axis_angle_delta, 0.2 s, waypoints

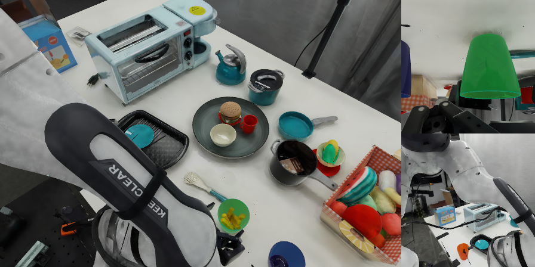R 484 -201 76, 79 -2 -61, 0 100 -2, 88. Camera 305 -293 688, 41 42 -81, 71 -70 0

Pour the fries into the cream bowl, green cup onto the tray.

position: 1.3 -0.3 -1.8; rotation: 0.99 0.14 0.04 1.4; gripper: 8.9
